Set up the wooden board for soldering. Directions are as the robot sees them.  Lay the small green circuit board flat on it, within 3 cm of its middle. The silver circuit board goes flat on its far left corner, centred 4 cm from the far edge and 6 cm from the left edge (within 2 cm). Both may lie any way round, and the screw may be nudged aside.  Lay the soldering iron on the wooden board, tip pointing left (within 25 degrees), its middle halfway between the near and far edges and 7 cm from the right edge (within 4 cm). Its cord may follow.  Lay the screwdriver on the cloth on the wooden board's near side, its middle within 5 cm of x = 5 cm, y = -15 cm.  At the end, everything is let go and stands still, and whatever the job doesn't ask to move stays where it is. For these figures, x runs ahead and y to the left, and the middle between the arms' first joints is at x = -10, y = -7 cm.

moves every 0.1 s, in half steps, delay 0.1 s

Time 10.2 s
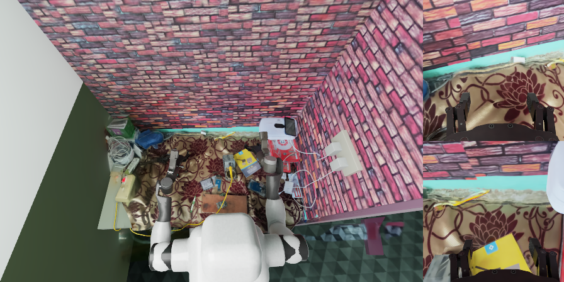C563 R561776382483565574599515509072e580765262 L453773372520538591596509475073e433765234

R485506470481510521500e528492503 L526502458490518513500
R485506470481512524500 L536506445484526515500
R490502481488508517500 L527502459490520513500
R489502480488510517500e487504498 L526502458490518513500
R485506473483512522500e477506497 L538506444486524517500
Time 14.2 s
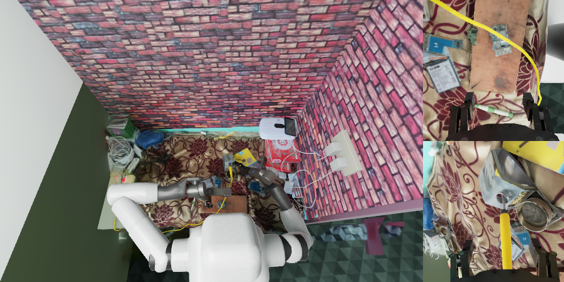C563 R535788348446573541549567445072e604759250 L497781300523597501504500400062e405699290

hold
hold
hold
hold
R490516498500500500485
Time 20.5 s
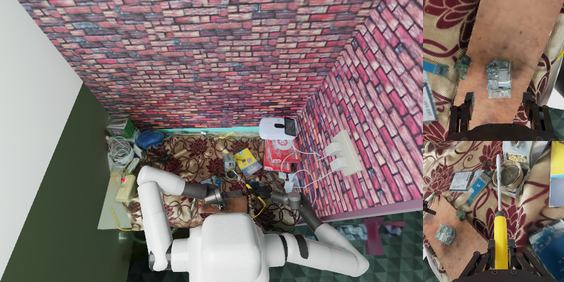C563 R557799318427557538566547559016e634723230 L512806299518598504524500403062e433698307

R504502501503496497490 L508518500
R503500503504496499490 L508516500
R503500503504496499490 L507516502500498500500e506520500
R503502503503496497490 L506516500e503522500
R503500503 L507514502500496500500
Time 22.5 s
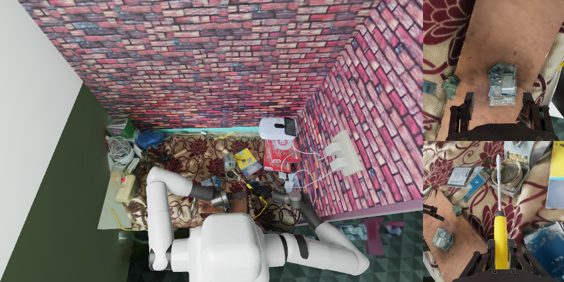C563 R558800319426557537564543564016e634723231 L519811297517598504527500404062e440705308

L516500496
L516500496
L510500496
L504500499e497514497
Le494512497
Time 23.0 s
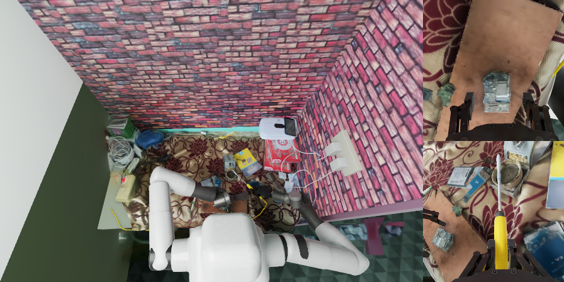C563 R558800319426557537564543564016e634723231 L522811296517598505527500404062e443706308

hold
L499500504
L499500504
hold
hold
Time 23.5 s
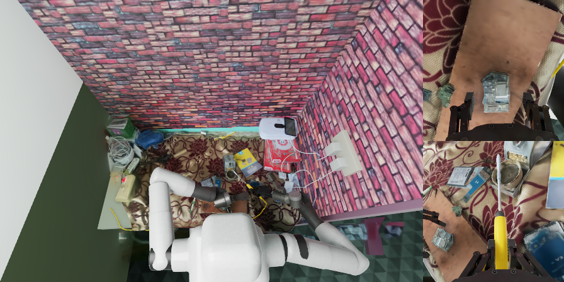C563 R558800319426557537564543564016e634723231 L522811296517598504527500404062e443707308

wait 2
L499506501
L499512501500498500500
L497512497
L497512497
L499514499500498500500
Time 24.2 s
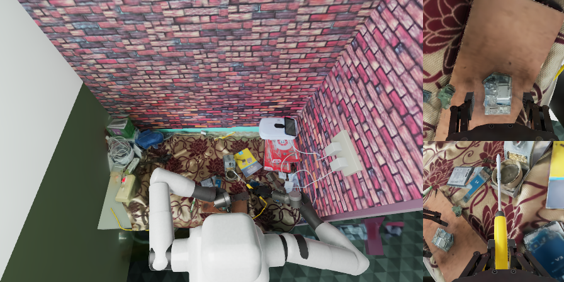C563 R558800319426557537564543564016e634723231 L522813296517598505528500404062e443709308

L500512497
L500512497e496520496
L500514497e497522494
L500510497
L500506497
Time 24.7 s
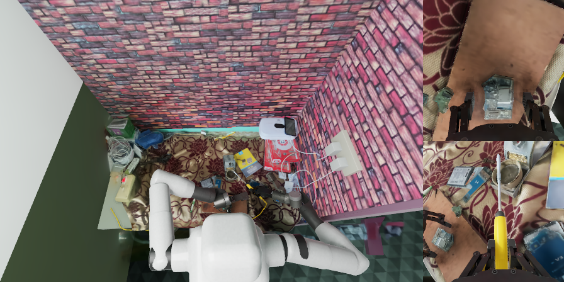C563 R558800319426557537564543564016e634723231 L522816296517598505529500404062e442712307

L500506497
L500508497
L500508497
L500508497
L501508496
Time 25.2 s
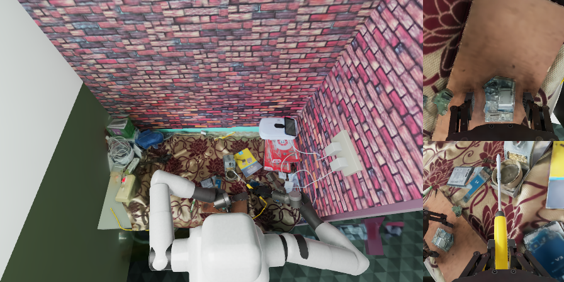C563 R558800319426557537564543564016e634723231 L522817296517598505529500404062e442713307

L500500500
hold
hold
hold
L500500500500500500460
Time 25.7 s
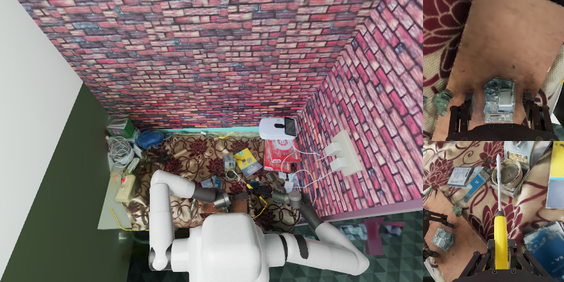C563 R558800319426557537564543564016e634723231 L522817297517598505529500404062e442713307

L500500500500500500460
L500502497500500500460
L500502497500500500461
L500502497500500500461
L500502497500500500461
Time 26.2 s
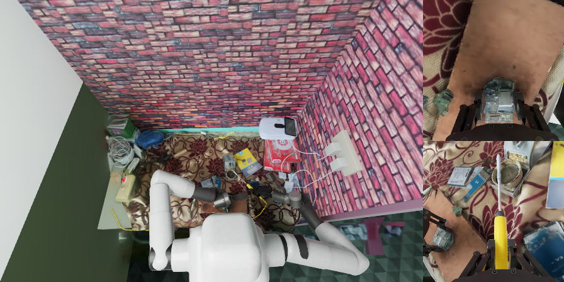C563 R558800319426557537564543564016e634723231 L522817297517598505529500404040e442712307

L500486497
L500472497
L501474501
L501488504
hold
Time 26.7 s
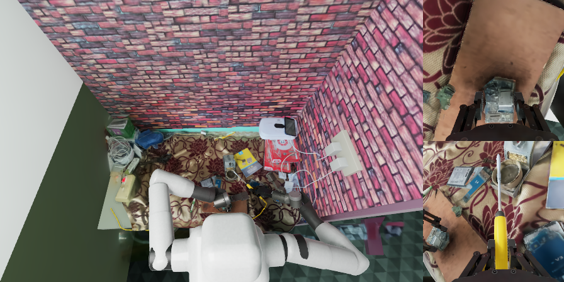C563 R558800319426557537564543564016e634723231 L522814296517598505529500404041e440710307

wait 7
L473500512
L446500522
L426502527
L447502518
L454504516
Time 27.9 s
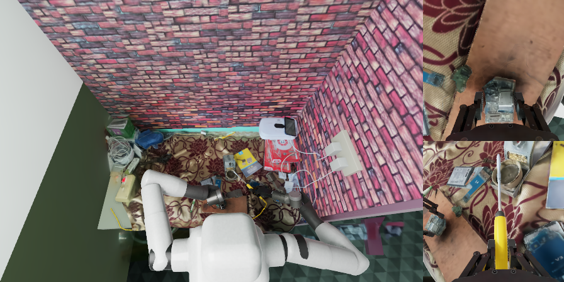C563 R558800319426557537564543564016e634723231 L512813301518598505529500404041e433707305

L457504514
L456504515
L466502511e469498485
L473502509e475502488
L479502504
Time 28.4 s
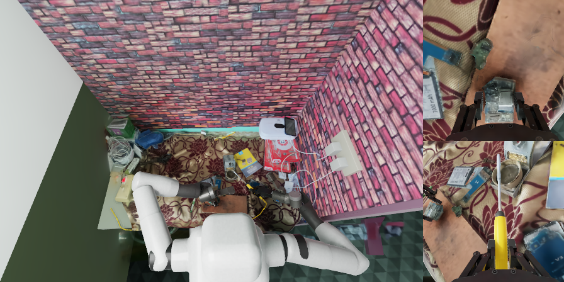C563 R558800319426557537564543564016e634723231 L503814304517598506529501404041e425705303

L483502503
L487502501
L493508501
L497514500
L496518499
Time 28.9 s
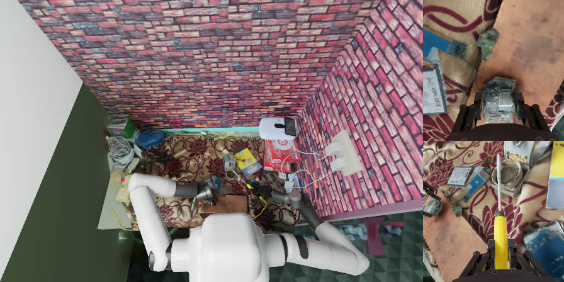C563 R558800319426557537564543564016e634723231 L500815305517598506529500404041e422704301

L497514497
L500508497499500501514
L501504499499500501513
L501504499500500500511
hold
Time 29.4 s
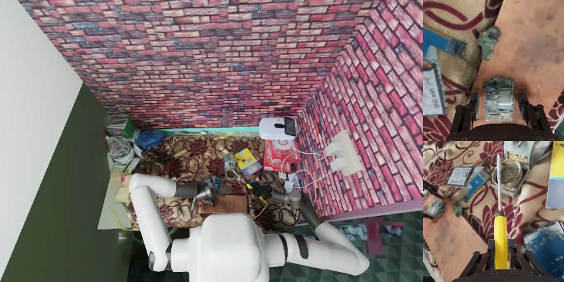C563 R558800319426557537564543564016e634723231 L499816305517598505529500404051e422705302

hold
hold
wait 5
L508482503500508500500
L515464507500514500500
L534466517500528500500
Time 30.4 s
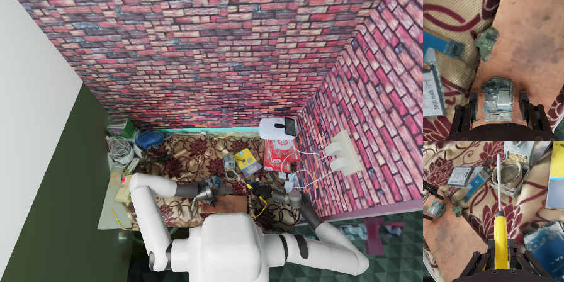C563 R558800319426557537564543564016e634723231 L500815305517598504526500403052e424704302

L545480523500538500500
L528492520503522500500
L522498517503518500494
L527500513500524500494
L529496516500524500495
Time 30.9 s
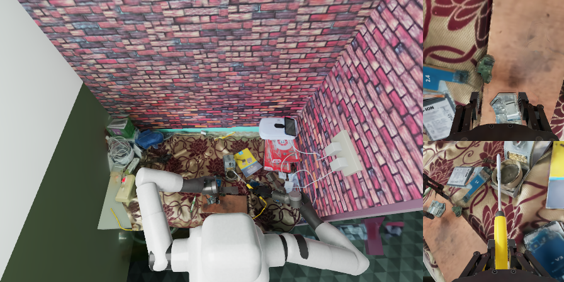C563 R558800319426557537564543564016e634723231 L508812309518598500503500400049e431699306

L514498512501514501500
L510498510501512501500
L513498507500512500500e513502504
L515498510500512500500e511504503
L515500507500510500500
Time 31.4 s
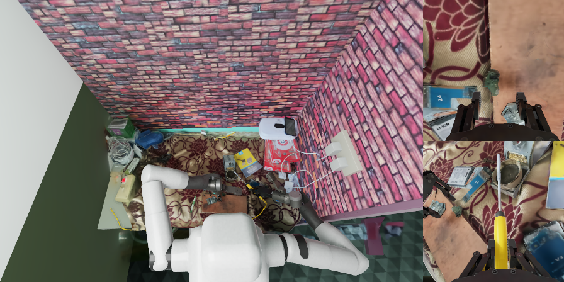C563 R558800319426557537564543564016e634723231 L512812312518598498488500401046e438696308

L515498507500510500500
L514498506500512500500
L510498507500510500500
L504498504
hold
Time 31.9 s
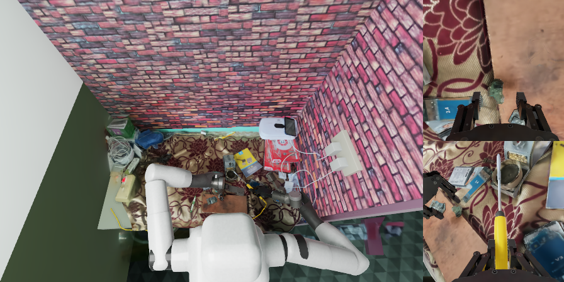C563 R558800319426557537564543564016e634723231 L516812313518598497480500402046e442696309

hold
hold
L500506500
L500512500
L499512499
L499512499
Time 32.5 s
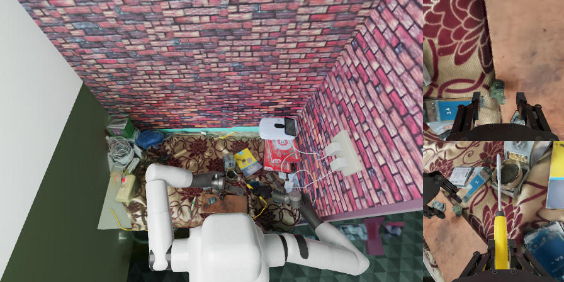C563 R558800319426557537564543564016e634723231 L516813313517598496479500402046e442697309

L500514500e493524498
L501514499e492526497
L500512497
L500512500
L500512500
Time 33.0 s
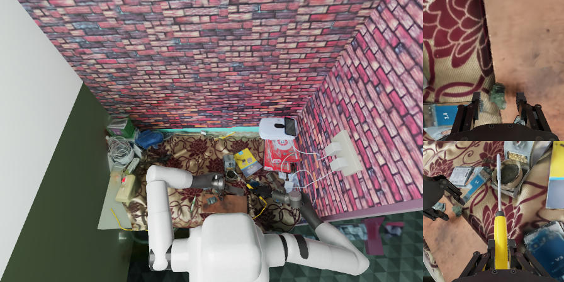C563 R558800319426557537564543564016e634723231 L516816313518598497479500402046e442700309

L499510499
L500508497
L500508500
L501508499e494516497
L500500500
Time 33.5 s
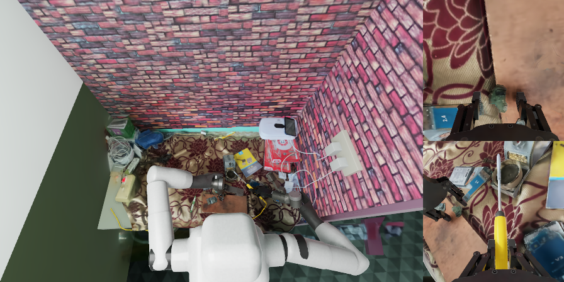C563 R558800319426557537564543564016e634723231 L516817313517598497479500402046e442702309

L500500500
hold
hold
L500502500500500500487
L500504500500500500487
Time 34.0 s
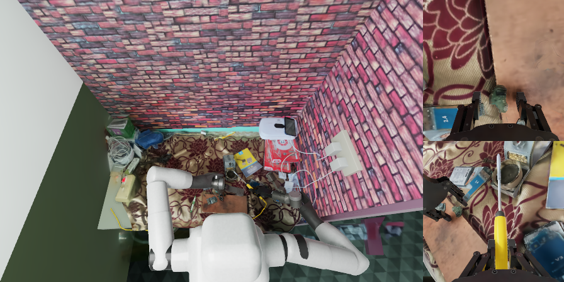C563 R558800319426557537564543564016e634723231 L516817313517598496479500402044e441703308

L499502501500500500460
L499502501501500501466
L500500500500500500479
L501500499500500500479
L501500499500500500479
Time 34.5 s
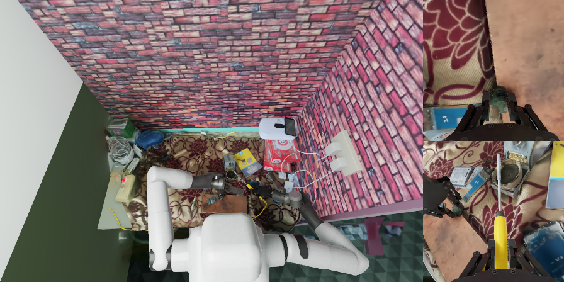C563 R558800319426557537564543564016e634723231 L516817314517598497479500402022e441703308

L499486499
L500470500
L501474501
L501488504
hold
hold
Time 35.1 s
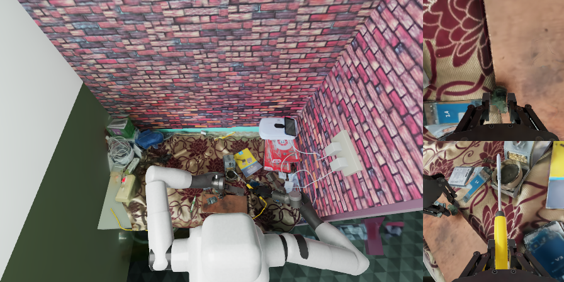C563 R558800319426557537564543564016e634723231 L516814313517598497479500402022e440701308

hold
L507498482500486500490
L513500465500476500490
L513502456497482497490
L510502465497484497490
L509504472499484499490
L510504473497488500490
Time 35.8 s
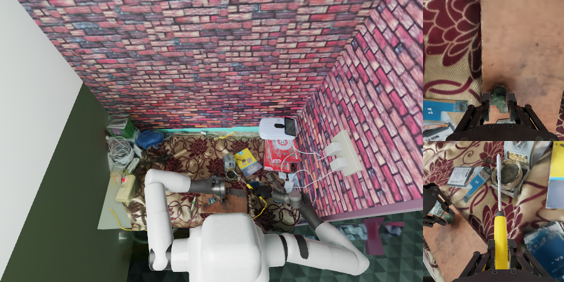C563 R558800319426557537564543564016e634723231 L518814307518598500495501400022e437708307

L509504478497490500490e507506502
L507504485500492500490e508498503
L503502489503496500490
L503508492
L502512493e511494503
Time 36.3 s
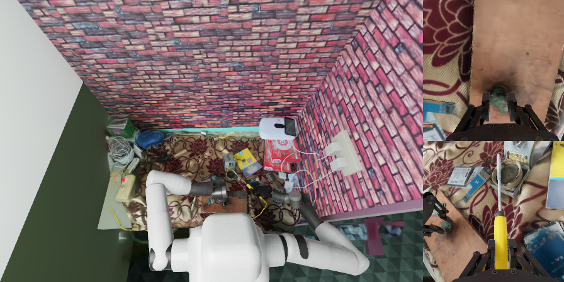C563 R558800319426557537564543564016e634723231 L519815303518598501503500400022e438710307

L501514499e514490506
L497508503501500501514
L499504501500500500513
L501500501500500500511
hold
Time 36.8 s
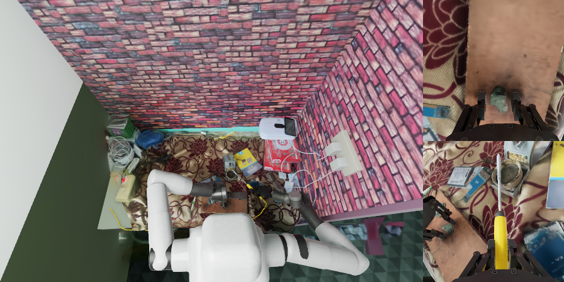C563 R558800319426557537564543564016e634723231 L519817302518598500503500400033e439710307

hold
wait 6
L489480500500496500500
L480460500500490500500
R502504487506486497490 L467466501499478501500
R503510475514474495490 L460480499499468501500
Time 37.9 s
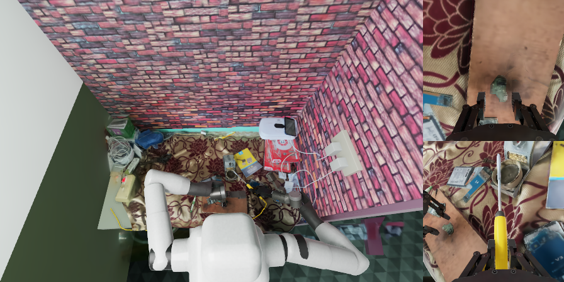C563 R558800318426557536563542565016e635723231 L517812303517599502509500400034e436708306

R508514470516468493490 L456492495497464500500e455500485
R508514468514468492490 L459494492497464500500e461496485
R508514470516470493490 L455496499499464501500
R506514469516468493490 L456498498499464501500
R506514469514468492490 L459498495499464501500
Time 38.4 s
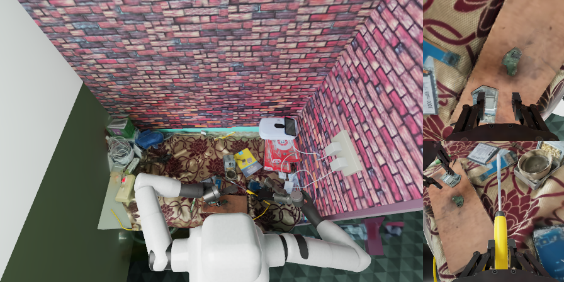C563 R559803310421557522544528585016e636721234 L506810303515599506540499409034e425709302

R506512472516470493490 L460498494499464501500
R506512469516470493490 L459500495497462500500
R506514469516468493490 L458500497497462500500
R503514469516468493490 L458500497499464501500
R502514470516470493490 L459498495499464501500
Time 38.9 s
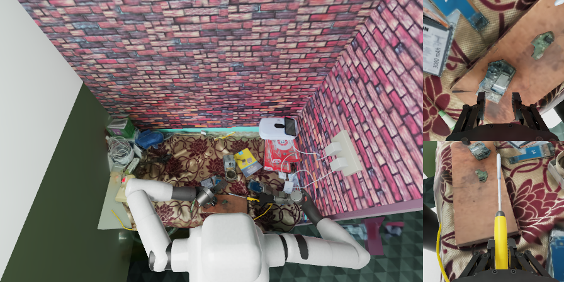C563 R560806302420559507518513597016e636722236 L496810303511599509568499427034e416710297

R493516467514468495490 L458500494497464500500
R488518467514468495490 L456500495497462500500e461514465
R465524473510480496490 L459500495499466501500e465514467
R444528477506490497490 L463502494497470500500
R441524479503494500490 L470502495497476500500
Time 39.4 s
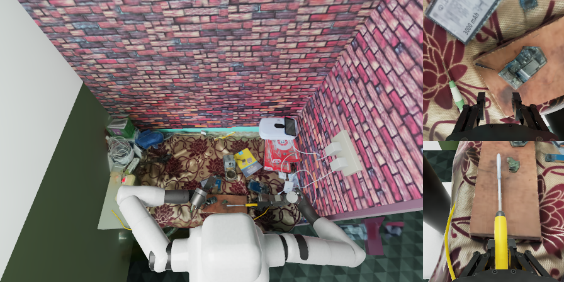C563 R555811295423563496496501600016e634725237 L485809303507599511588499452034e408711290

R463520485 L460502497499472501500
R482520495 L453502495499468501500
R494514500 L466504494499478501500
R499508499500500500515 L473506495499490501500
R501504499500500500515 L472510497499494499500
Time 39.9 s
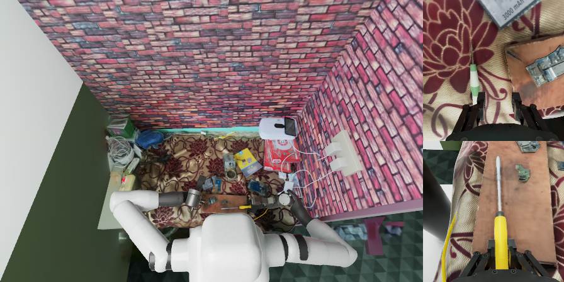C563 R548815293423563495493500600017e631732237 L476810303503599511596500472034e402711284

R501502499500500500513 L468512495
L472510494499496501500
L479508493
L483506494500496500500
L483506494
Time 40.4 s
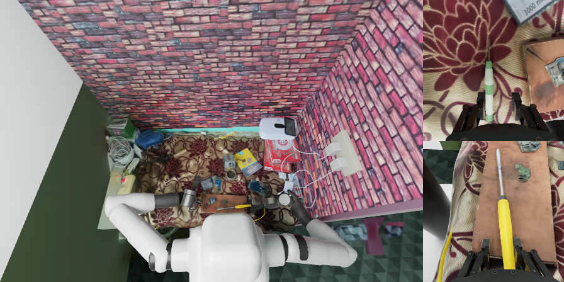C563 R549816293422563495494499600030e631732237 L470812303503599511597500475034e398710280

L485506496
L485506496497498500500
L487506496
L492504497
L496502499
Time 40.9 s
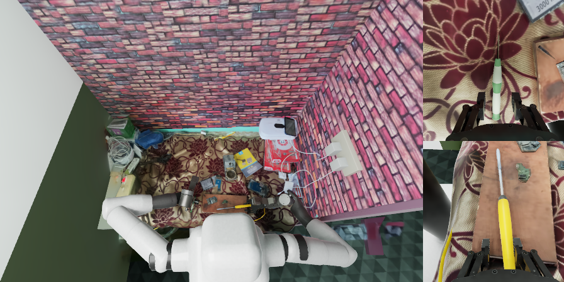C563 R549816293423563495493499600030e631731237 L468813302503599510597500476034e397710278

hold
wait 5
R503488503500500500510 L499516496
R504476504500500500510 L499532493500504500500
R497458525500506500511 L500536492
R488448542500512500506 L503530494
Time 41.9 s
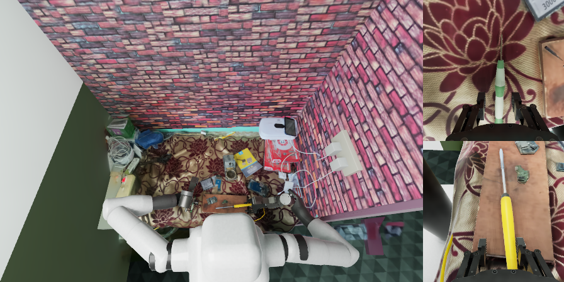C563 R549812294423563496495501600040e632730237 L467818302503599511597500475034e397711278

R487460538501510501500 L503520497
R485460542503510500500 L503514497
R484456549500512500500 L503510497
R481450552503512500500 L503508497
R485462542503510500500 L503508497
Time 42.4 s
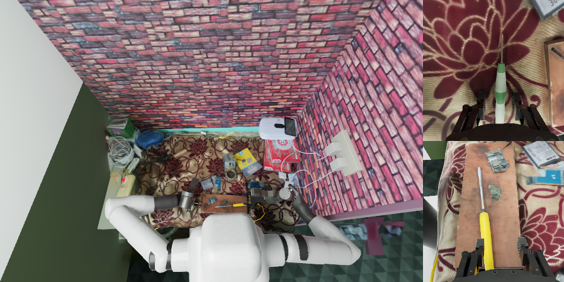C563 R546803304423564503505501600043e633728238 L467821302503599510597500475034e398713279

R490476521 L503506500500500500487
R496490510 L504504499500500500487
R499496504 L504502499500500500484
R500498503 L503504500500500500491
R500498503 L501502499500500500481
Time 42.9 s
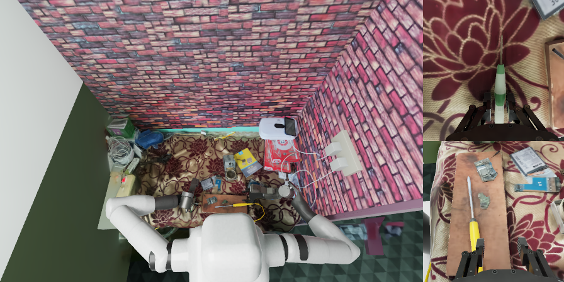C563 R544799307423563506508500600043e633728239 L467822302503599510597500475015e399714279

R499498504 L501502499500500500485
L504500499500500500490
L504500499500500500490
L504500499500500500490
L501486499
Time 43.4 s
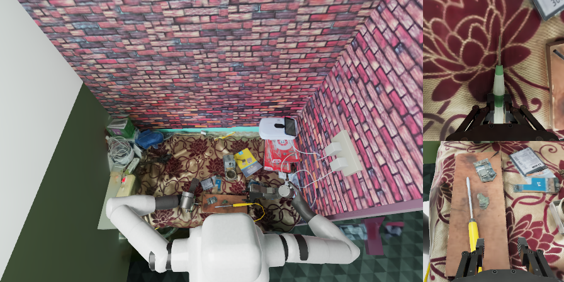C563 R544799307423563506508500600043e633728239 L467822302502599511597500475012e399714279

L501476499
L500470503
L500476503
L500480503e490498487
L499482504e492498489
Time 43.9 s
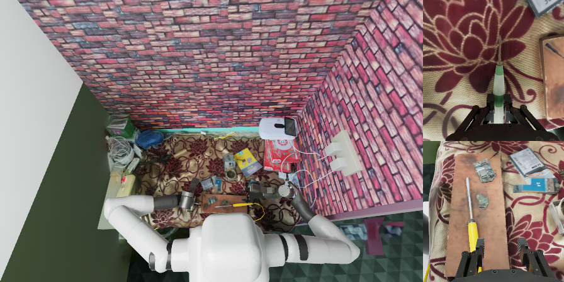C563 R544799308423563506508500600043e633729239 L467817301502599510597500475012e397712278

L500482503
L500482503
L500484503
L500490503
L500496503
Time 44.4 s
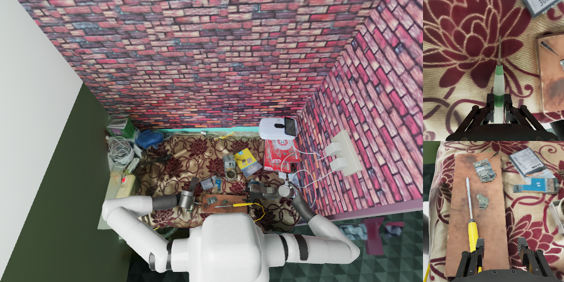C563 R544799308423563506508500600043e633729239 L467814301502599510597500475012e397711277

L500498503
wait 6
L518496493500516500490
L537494486499532499490
L550494480499540499490
L548494481500540500490
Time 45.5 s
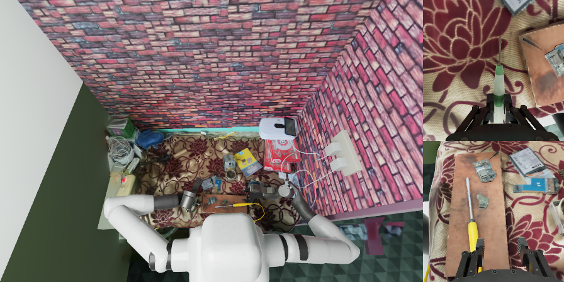C563 R544799308423563506508500600043e633729239 L473813300504599510591500459012e399712281

L550494480500540500490
L550494480500540500490
L550494480499540499490
L550494480499540499490e531510526
L548494481500540500490e534514526
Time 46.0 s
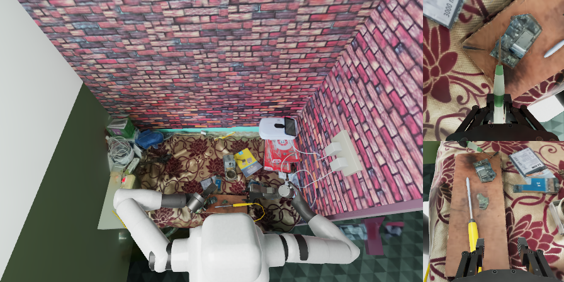C563 R544799308423563506508500600043e633729239 L484811295507599508573500432012e406712288

L551496478500538500490
L554498478500538500490
L557498478499540499490
L560498478500540500490
L561498480500538500490
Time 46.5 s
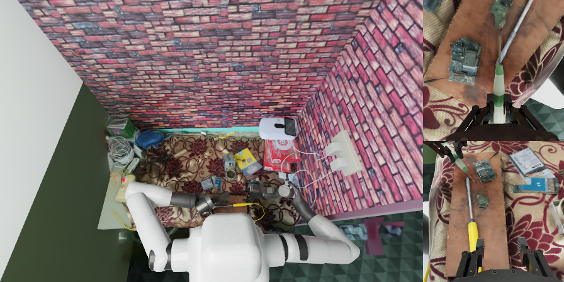C563 R544799308423563506508500600043e633729239 L497810290509599504545500411012e417715296

L567502474501538499490
L568504476501536499490
L547504479500524500490e560490528
L547504482500522500490e566482528
L554508481500528503490
